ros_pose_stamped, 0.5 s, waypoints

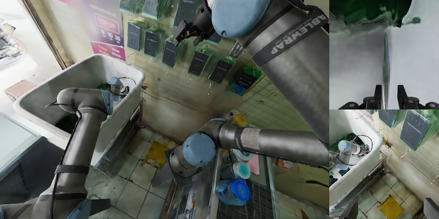R 370 -353 435, 48 3 -88, 2 -100 -2, 88. L 792 -167 -295, 30 -32 -90, 62 -65 44, 25. Camera -59 -40 663, 49 -36 -80, -37 -91 19
right_pose: {position: {x: 0.3695, y: -0.3528, z: 0.4353}, orientation: {x: -0.969, y: -0.010, z: -0.247, w: 0.011}}
right_gripper: {position: 0.0876}
left_pose: {position: {x: 0.7925, y: -0.1669, z: -0.2949}, orientation: {x: 0.903, y: 0.365, z: 0.082, w: 0.211}}
left_gripper: {position: 0.0246}

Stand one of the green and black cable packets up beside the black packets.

left_pose: {position: {x: 0.7919, y: -0.1689, z: -0.2990}, orientation: {x: 0.908, y: 0.364, z: 0.075, w: 0.193}}
left_gripper: {position: 0.0181}
